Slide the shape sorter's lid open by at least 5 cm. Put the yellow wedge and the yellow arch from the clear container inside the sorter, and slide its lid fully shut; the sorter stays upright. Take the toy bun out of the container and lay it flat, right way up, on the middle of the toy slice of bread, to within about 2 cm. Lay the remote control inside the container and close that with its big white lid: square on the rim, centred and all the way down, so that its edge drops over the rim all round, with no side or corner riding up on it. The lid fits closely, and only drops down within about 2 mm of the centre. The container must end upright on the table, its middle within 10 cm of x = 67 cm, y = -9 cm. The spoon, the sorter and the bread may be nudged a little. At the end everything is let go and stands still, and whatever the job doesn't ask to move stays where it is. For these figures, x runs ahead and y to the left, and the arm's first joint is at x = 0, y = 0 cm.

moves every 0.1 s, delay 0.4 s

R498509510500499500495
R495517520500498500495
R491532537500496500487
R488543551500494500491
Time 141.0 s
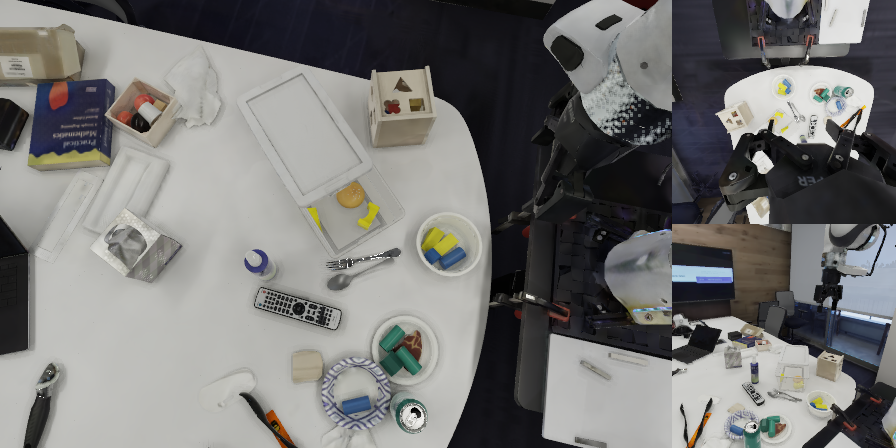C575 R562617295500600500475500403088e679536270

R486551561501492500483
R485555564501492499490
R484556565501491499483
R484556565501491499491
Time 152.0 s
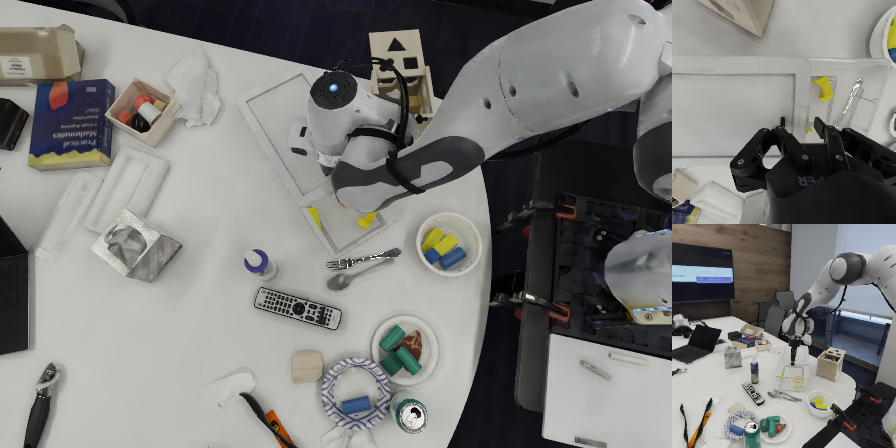C575 R500714331501600498551497414054e584573299

R503501498499500499468
R503501499499500499473
R503501499499500499473
R503501499499500499473
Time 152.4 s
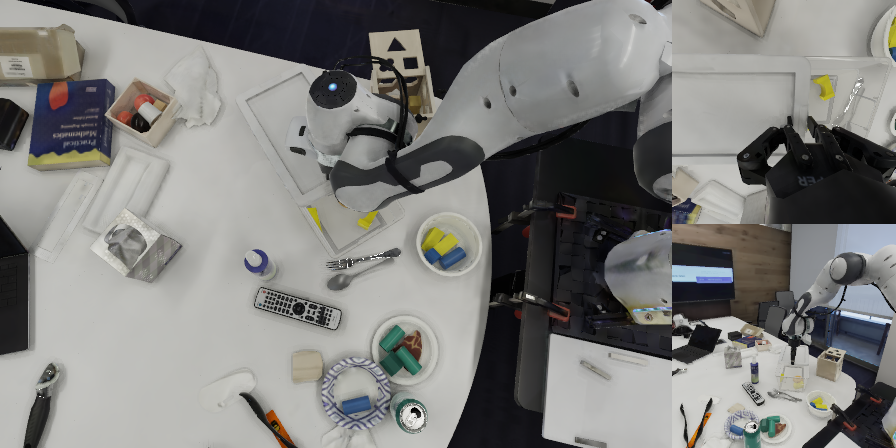C575 R500714331501600498551498414029e584573299

R503501499
R503501499
R503501499
R503501499
R505486496
R507471492
R511454486
R513440480
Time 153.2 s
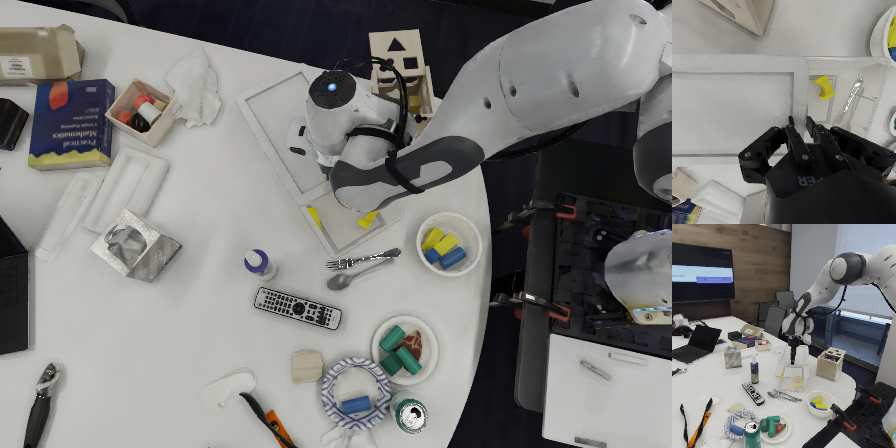C575 R500714331501600498551497414027e584573299

R524443465502507502490
R535453451502514503490
R546469439503519503490
R552481435503522503490
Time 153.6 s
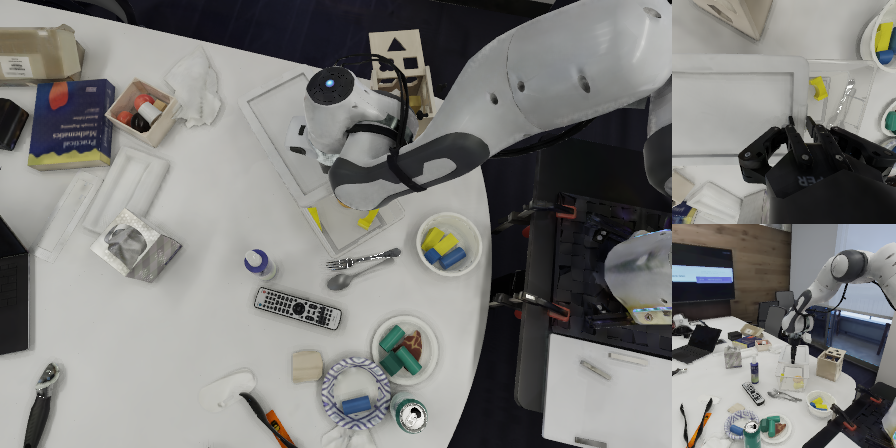C575 R501710329504600496551495414027e586570298

R554487435504523504490
R553488438504524505490
R552487439504525505490
R551486440503525506490
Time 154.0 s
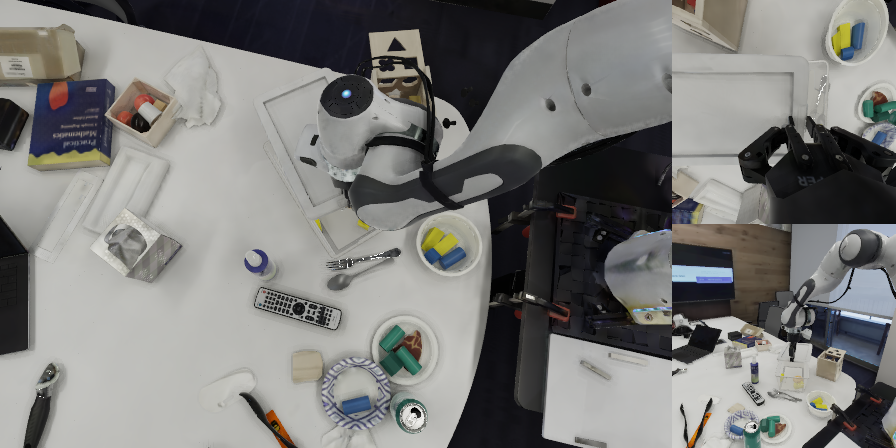C575 R509700314505600496540494408027e592559291

R549485440503525506490
R549485441503524506490
R548486442502524506490
R546487442502524506490
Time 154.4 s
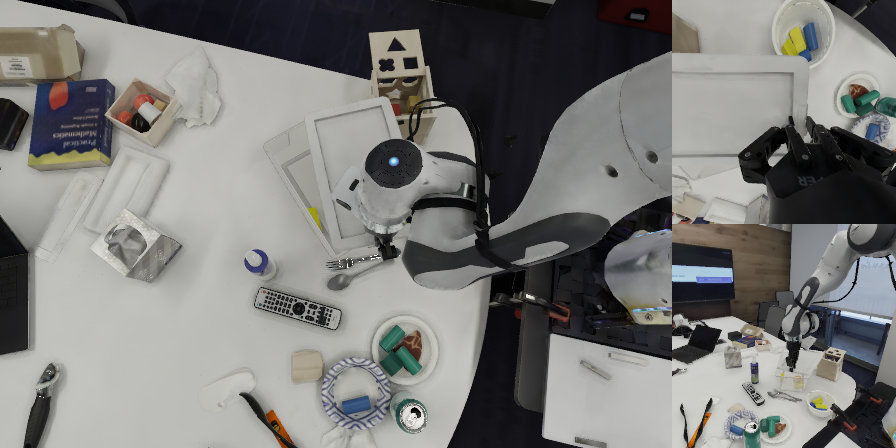C575 R524701294506600498518497402027e599551281

R542493454501520506490
R537500465501515506490
R532508481500510506490
R528515491500506506490
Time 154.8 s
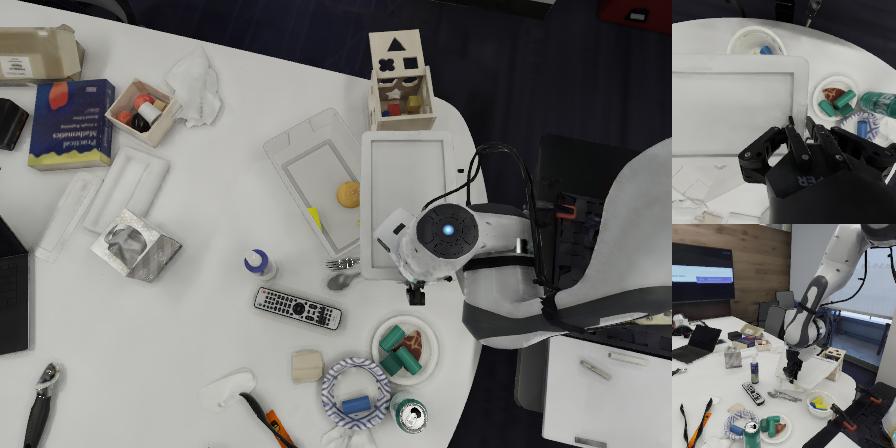C575 R539702274506600500495500400027e605545273

R523521496500504506490
R519527496500503505490
R511532496500502505490
R504534498500502505490
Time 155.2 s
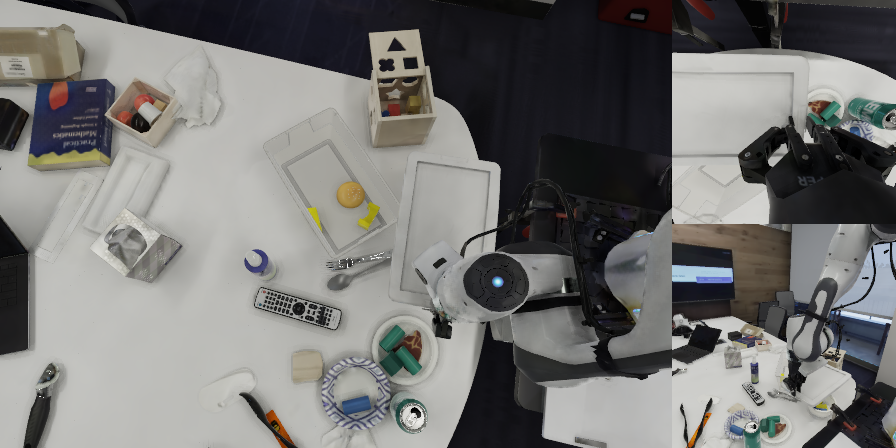C575 R552705262505600501482502402027e609544267

R497534500499502505490
R493534501499502504490
R488529501499502504490
R486525501500501504490
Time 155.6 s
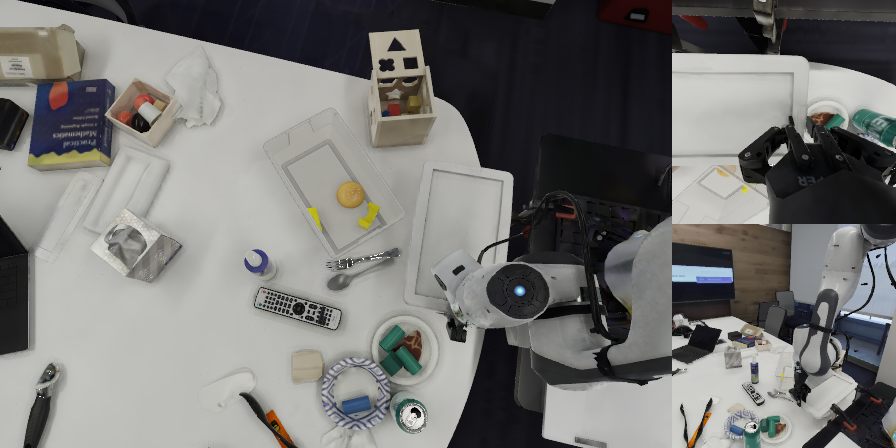C575 R560713261504600501480502402027e604547265

R484521500500501505490
R485519500500500505490
R488514500500500504490
R490509500500500504490
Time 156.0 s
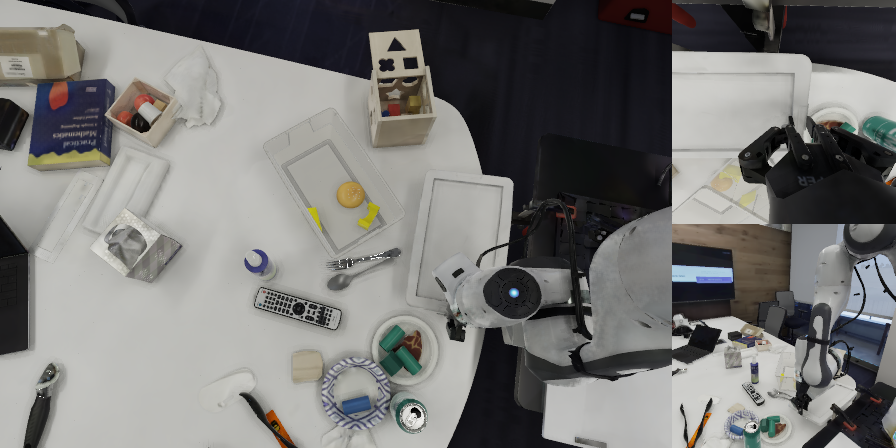C575 R562723261504600501479501402027e595555265

R490504500499501504490
R490501501499501504490
R490500501499501504490
R490500501500500504490
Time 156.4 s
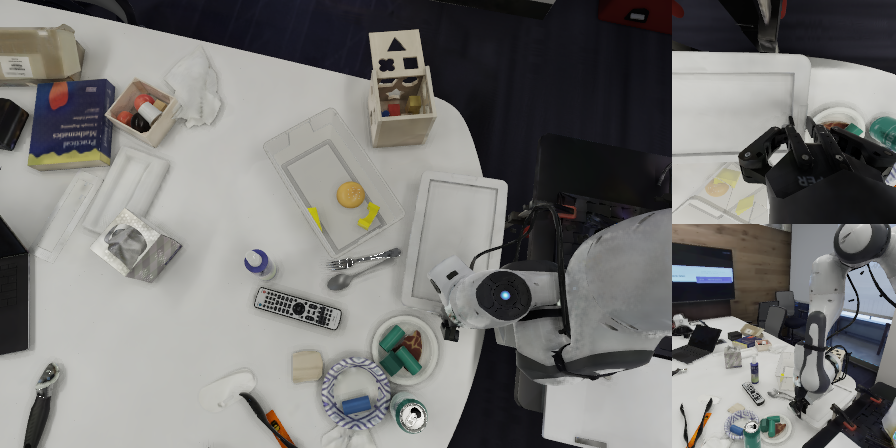C575 R561728261504600501479502402027e590559264

R491500501500500503490
R494500500
R496499500
R498499500
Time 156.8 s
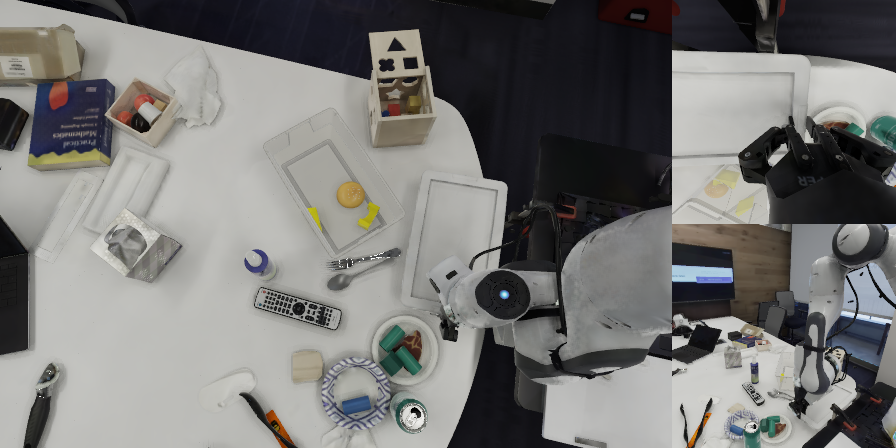C575 R560728261502600500478501402027e590560265

hold
hold
hold
hold
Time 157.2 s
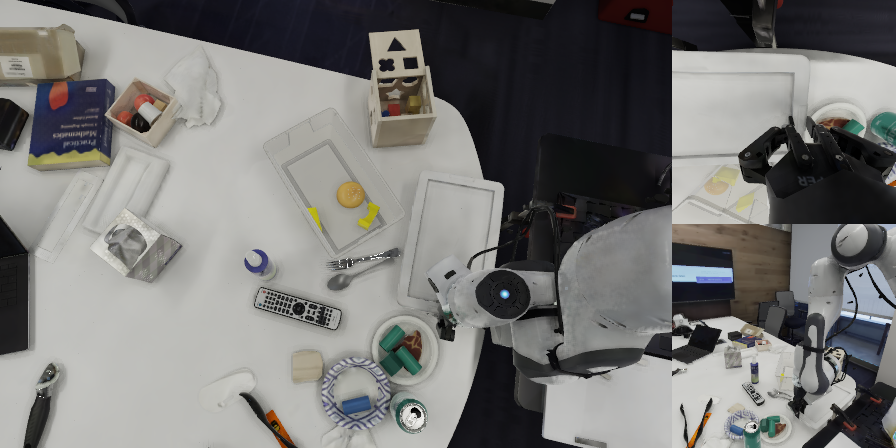C575 R558729261500600500478500402027e589561265

R500499500500499500523
R500499501500499500523
R500499501500500500523
R500499501500500500515
R501499501500500500506
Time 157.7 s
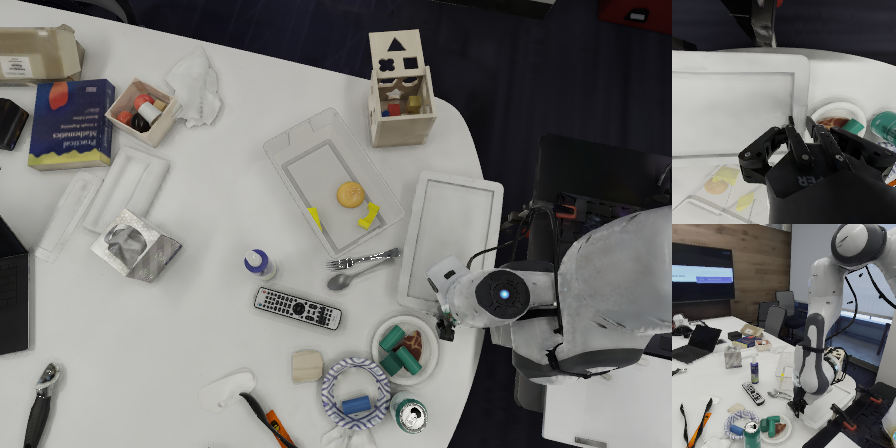C575 R558729261500600500478500402027e589561265

hold
hold
hold
hold
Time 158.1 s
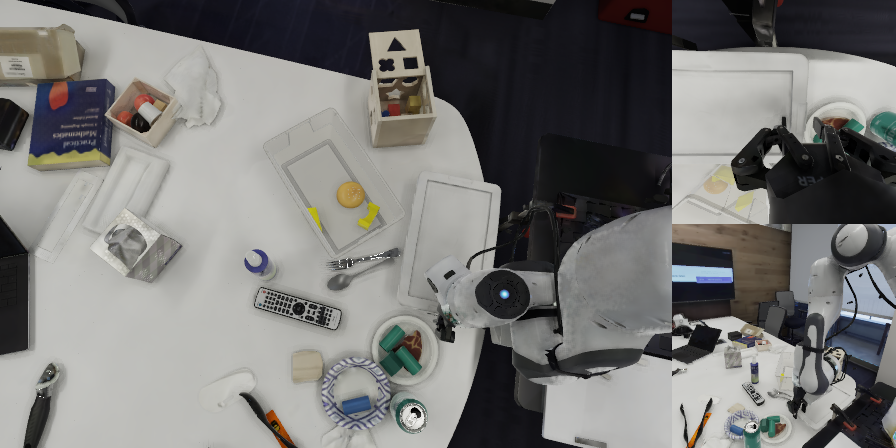C575 R558728261500600500479500402050e589561265

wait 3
R501484500
R501469499
R500446501
R502427502
R499426510501507499500
R497431516502513499500
R492450526503527498500
R487467533504539497500
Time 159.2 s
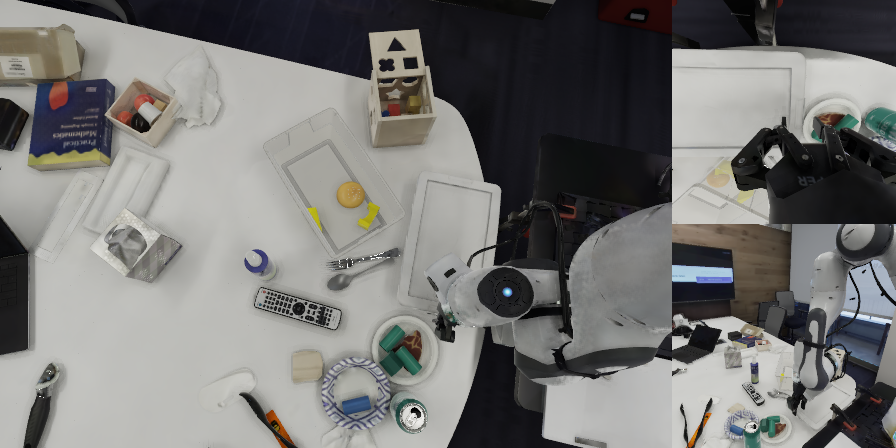C575 R556723261499600500479500402050e594556266

R480482539504546495500
R473492544505550495500
R466497547505551494495
R462501549505552494495
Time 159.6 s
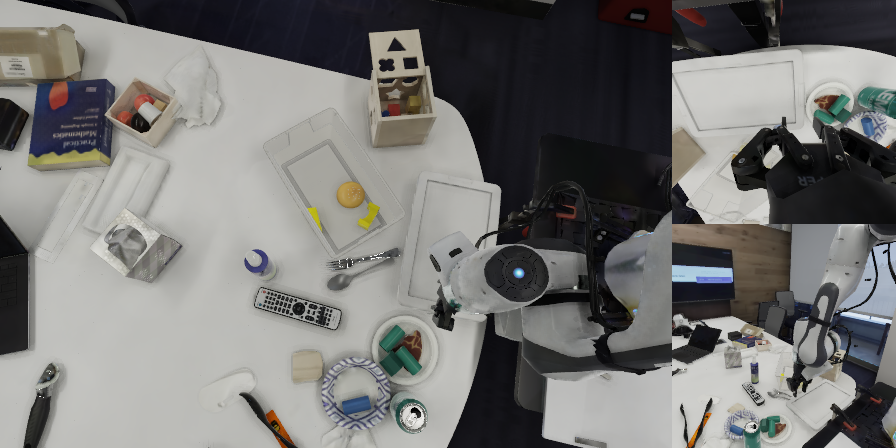C575 R552705268499600502464502407050e609544266

R460504549505552493495
R459506550505552492500
R459506551504552491500
R458506552503552491500
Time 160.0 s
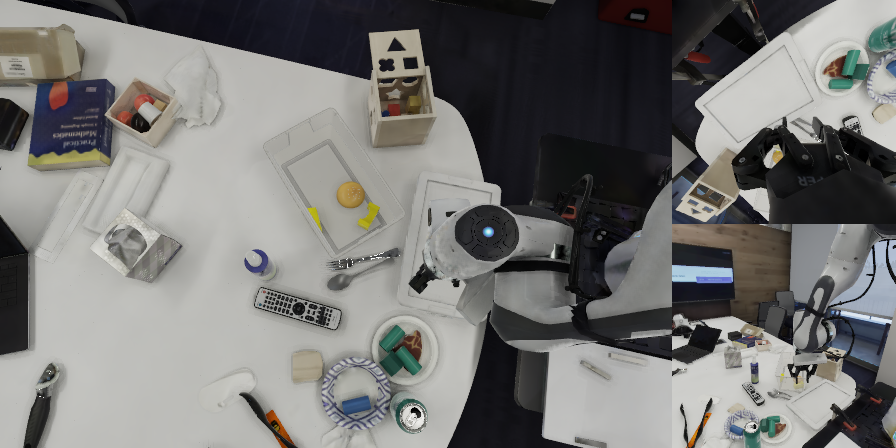C575 R546701282505600504425506434047e609543267

R458506553502552491500
R457506553502552491500
R459509551501551491495
R460511548500549491495
